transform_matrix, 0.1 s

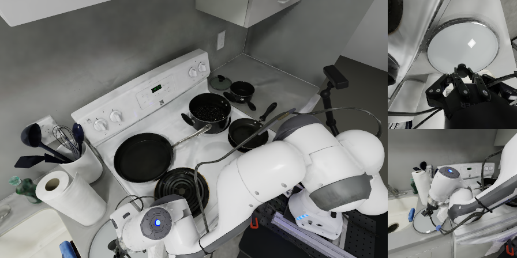R 543 568 59, 43 27 -86, -51 86 1, 37. Camera 258 527 832, 35 -53 -77, -83 -56 0
matrix: -0.742 -0.510 0.434 0.543 -0.435 0.860 0.266 0.568 -0.509 0.008 -0.861 0.059; gripper: 0.037

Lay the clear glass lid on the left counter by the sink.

matrix: -0.743 -0.510 0.434 0.542 -0.436 0.860 0.264 0.568 -0.508 0.007 -0.862 0.059; gripper: 0.000
